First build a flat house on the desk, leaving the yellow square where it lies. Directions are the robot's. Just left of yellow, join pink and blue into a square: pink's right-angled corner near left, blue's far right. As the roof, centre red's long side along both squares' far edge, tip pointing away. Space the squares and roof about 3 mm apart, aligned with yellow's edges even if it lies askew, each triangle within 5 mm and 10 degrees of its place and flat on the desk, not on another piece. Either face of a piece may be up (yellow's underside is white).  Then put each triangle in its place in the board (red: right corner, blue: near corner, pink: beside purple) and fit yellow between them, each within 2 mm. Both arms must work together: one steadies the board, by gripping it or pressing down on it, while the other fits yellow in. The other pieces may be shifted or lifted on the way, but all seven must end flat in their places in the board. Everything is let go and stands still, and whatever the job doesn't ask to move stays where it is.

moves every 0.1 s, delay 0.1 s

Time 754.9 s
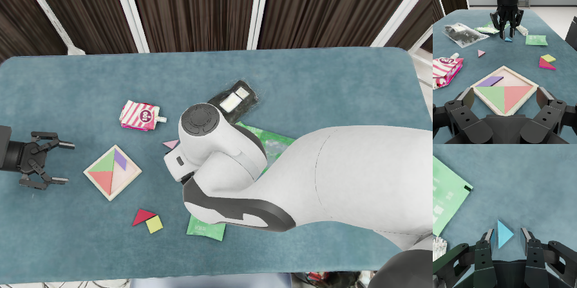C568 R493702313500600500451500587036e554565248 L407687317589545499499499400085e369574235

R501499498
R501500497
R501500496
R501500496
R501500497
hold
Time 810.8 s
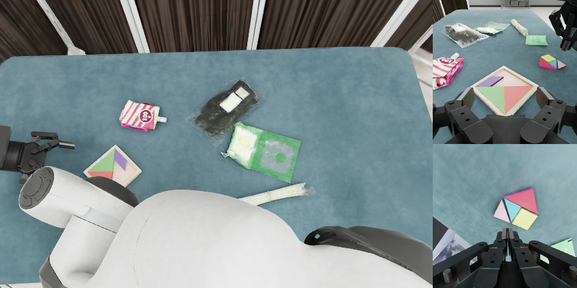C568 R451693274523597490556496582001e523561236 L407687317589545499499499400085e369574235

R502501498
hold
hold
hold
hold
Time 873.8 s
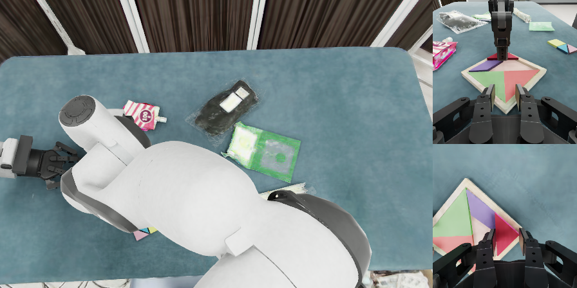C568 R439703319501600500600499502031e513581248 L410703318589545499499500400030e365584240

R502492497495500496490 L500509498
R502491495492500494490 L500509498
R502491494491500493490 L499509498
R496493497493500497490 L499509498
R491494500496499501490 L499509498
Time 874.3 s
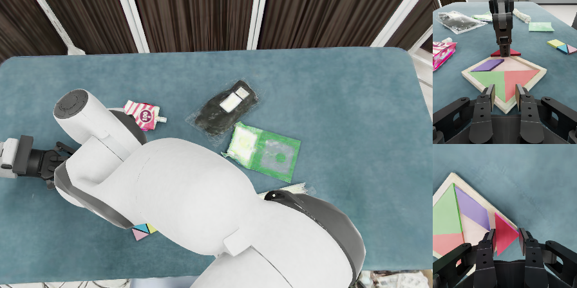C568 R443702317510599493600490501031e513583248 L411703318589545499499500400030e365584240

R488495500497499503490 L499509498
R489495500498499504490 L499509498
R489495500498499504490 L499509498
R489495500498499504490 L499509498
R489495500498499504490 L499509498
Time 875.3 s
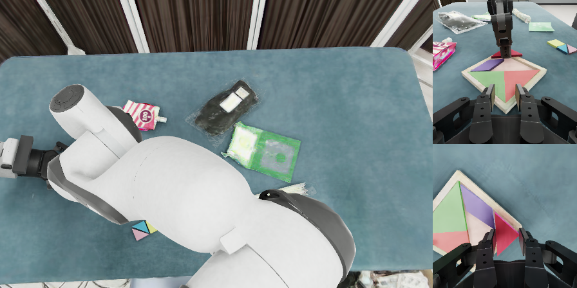C568 R440702317509599489600491502031e512585249 L411703318589545499499500400030e365584240

R500497501 L499509498
R501498501 L499509498
R501498501 L499509498
R501498501 L499509498
R502498500 L499509498
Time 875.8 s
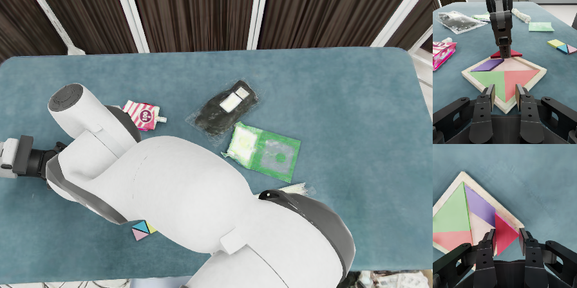C568 R440701317508599490600492503031e512585249 L411703318589545499499500400030e365584240

R502498500 L499509498
R503498499 L499509498
R503499499 L499509498
R503499499 L499509498
R502499498 L499509498
R502500498 L499509498
R502500498 L499509498
R501500498 L499509498
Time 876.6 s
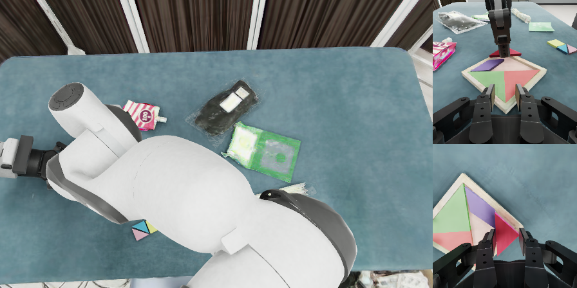C568 R440701317508599490600492502031e512585249 L411703318589545499499500400030e365584240

L499509498
L499509498
L499509498
L499509498
L499509498
R501500499499500498490 L499509498
R502501497498500497490 L499509498
R503501495497500495490 L499509498
R505501493496500494490 L499509498
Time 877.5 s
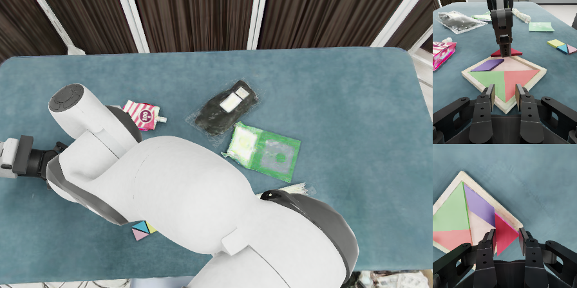C568 R440701317508599490600492503031e512584249 L411703318589545499499500400030e365584240

R503501495497500494490 L499509498
R500500497498500495490 L499509498
R498499499499500496490 L499509498
R498499500499500497490 L499509498
R498499501499501497490 L499509498
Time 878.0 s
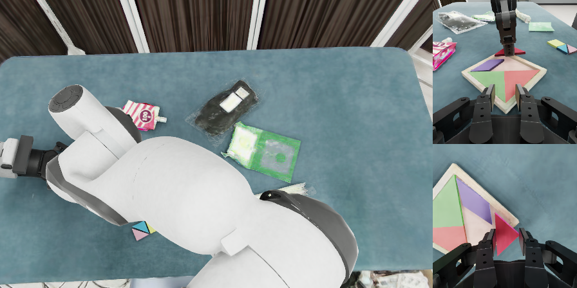C568 R442701315511599488599489503031e512584249 L411703318589545499499500400030e365584240

R498499501499501497490 L499509498
R498500502 L499509498
R497502502 L499509498
R498504503 L499509498
R499505502 L499509498
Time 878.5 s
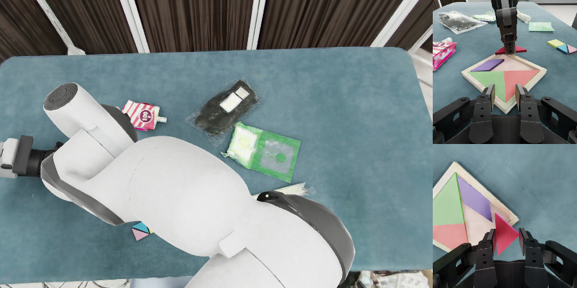C568 R441700315513598487599487503031e511585248 L411703318589545499499500400030e365584240

R500504502 L499509498
R500502501 L499509498
L499509498
R500498500 L499509498
R500497500 L499509498
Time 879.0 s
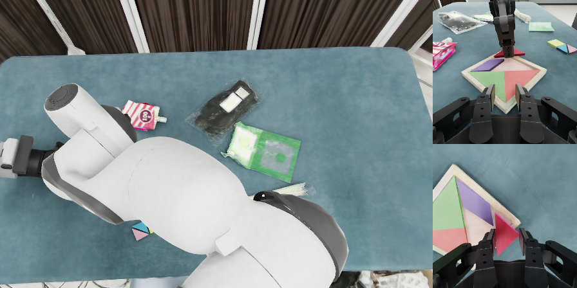C568 R441702315513598487599487502031e510586249 L411703318589545499499500400030e365584240

R501498499 L499509498
R501498499 L499509498
R501499499 L499509498
R501500499 L499509498
R501501499 L499509498
R502502499 L499509498
R502503499 L499509498
R502504499 L499509498
R502505499 L499509498
R502505499 L499509498
R502505499 L499509498
R502504499 L499509498
R501504499 L499509498
R501503500 L499509498
R501503500 L499509498
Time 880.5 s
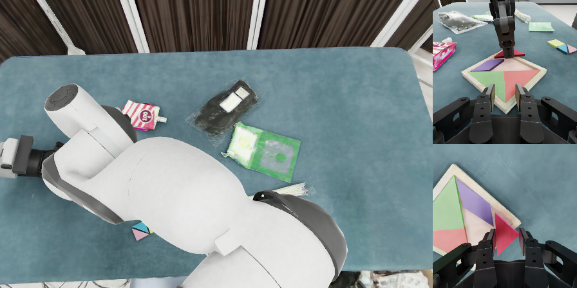C568 R441702315513598486599487502031e510587249 L411703318589545499499500400030e365584240

L499509498
L499509498
L499509498
L499509498
L499509498
L499509498
L499509498
L499509498
L499509498
R499501500 L499509498
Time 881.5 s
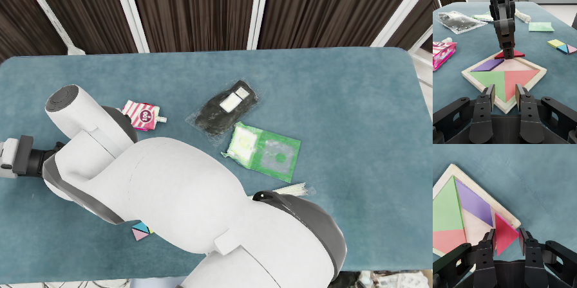C568 R441703315514598487599487503031e510587249 L411703318589545499499500400030e365584240

R497501499 L499509498
R496501499 L499509498
R495501499 L499509498
R493501499 L499509498
R492501499 L499509498
R493501499 L499509498
R494501500 L499509498
R495501501 L499509498
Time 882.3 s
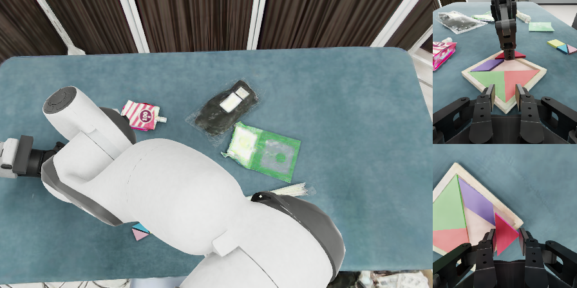C568 R440703315513598487599487503031e510587249 L411703318589545499499500400030e365584240

R495501501 L499509498
R496501501 L499509498
R496501501 L499509498
R496501501 L499509498
R497501502 L499509498
R498501501 L499509498
L499509498
L499509498
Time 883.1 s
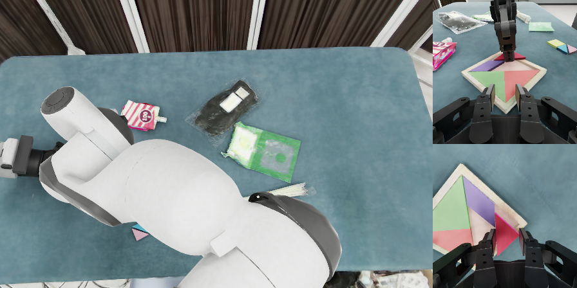C568 R439703315513598488599487503031e509588249 L411703318589545499499500400030e365584240

L499509498
L499509498
L499509498
L499509498
L499509498
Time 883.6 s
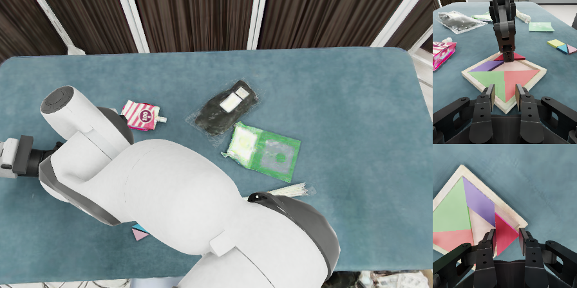C568 R439703315513598487599487502031e509588249 L411703318589545499499500400030e365584240

L499509498
L499509498
R502499499500500501490 L499509498
R502499499500500503490 L499509498
R502499501501500504490 L499509498
R502499503501500505490 L499509498
R501499505502500505490 L499509498
R501499507502500505490 L499509498
R500499508502499505490 L499509498
R499499509502499505490 L499509498
R499499509502499505490 L499509498
R499499509502499505490 L499509498
R499500508504499507490 L499509498
R499500508506499508490 L499509498
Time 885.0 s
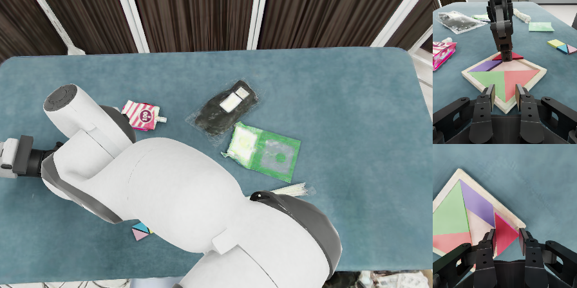C568 R439703316512598487599488501031e510588249 L411703318589545499499500400030e365584240

R500501507507499510490 L499509498
R500501506508499510490 L499509498
R500501505507498508490 L500509497
R501501505506498506490 L500509497
R501501504504498505490 L500509497
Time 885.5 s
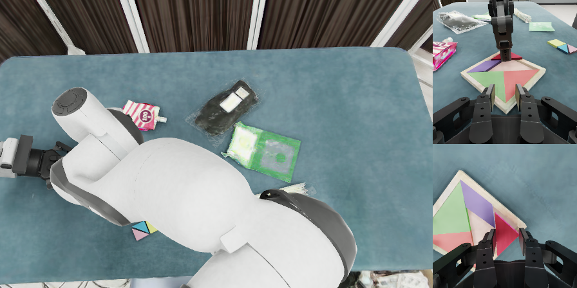C568 R439703317506599492600494501031e512585249 L410703318589545499499500400030e365584240

R501501504504498504490 L500509497
R501501504503498503490 L500509497
R501501504503498503490 L500509497
R501501504503498503490 L500509497
R501501504503498503490 L500509497
R501501504503498503490 L500509497
R501501504503498503490 L500509497
R501501504503498503490 L500509497
R501501504503498503490 L500509497
R501501504503498503490 L500509497
R500501501502499502490 L500509497
R500500498501500500490 L500509497
R500500498 L500509497
R500500498 L500509497
R500500498 L500509497
R500499497498499499490 L500509497
R500499497497498498490 L500509497
R500498497495497497490 L500509497
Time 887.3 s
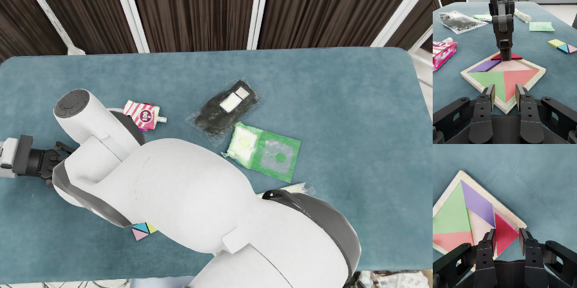C568 R439703317505600493600495501031e512584249 L410703318589545499499500400030e365584240

R499498498494496496490 L500509497
R497498498495497497490 L500509497
R495498499496497499490 L500509497
R494498498497497500490 L500509497
R494498498498498500490 L500509497
